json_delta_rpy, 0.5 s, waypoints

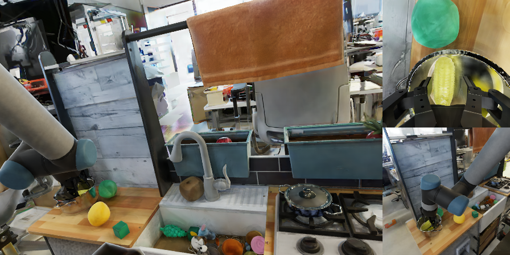R 672 406 33, 31 7 -95, -92 -23 -31, 47. Camera 179 -294 428, 86 41 -30, 37 -91 -19

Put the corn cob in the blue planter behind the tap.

{"arm": {"position": {"x": 0.0, "y": -0.6, "z": -0.6}, "rotation": {"roll": 0.0, "pitch": -0.1, "yaw": -0.1}, "grip": 0.08}}
